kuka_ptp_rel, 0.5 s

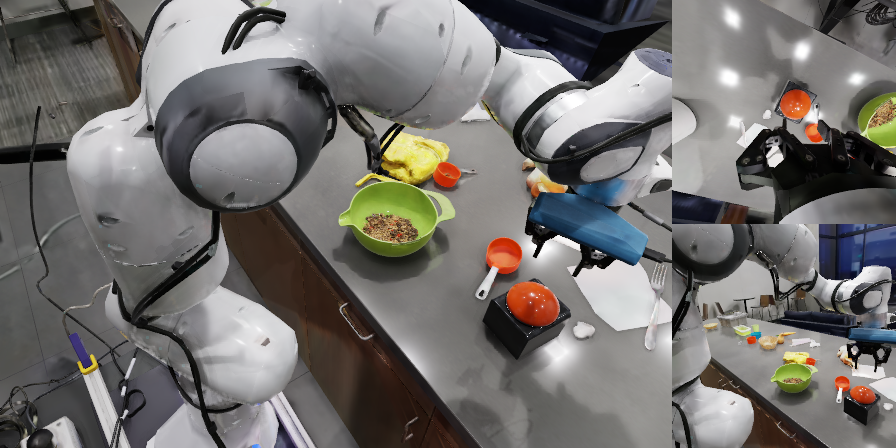R joints 27 -1 -45 -121 1 122 -37, 523 -164 204, 3 2 -100, -31 95 1, 60. Camera -40 -346 787, 40 56 -72, 81 -58 0

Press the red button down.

PTP_REL {A1 0.29, A2 0.07, A3 -0.35, A4 0.04, A5 0.25, A6 -0.02, A7 -0.41}
GRIP(88.2)
